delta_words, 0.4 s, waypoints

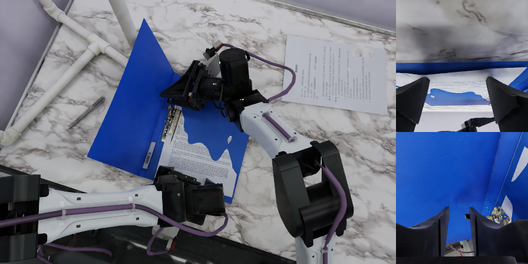R -72 679 266, -89 36 29, 34 93 -12, 34. L -24 735 56, 6 99 15, -95 1 31, 89. Camera 748, 0 97 24, 100 0 0

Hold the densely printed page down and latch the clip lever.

R down 5 near 3 tipnear 1 ccw 1 tipright 1 open 1 L left 12 down 25 near 12 tipnear 4 tipleft 2
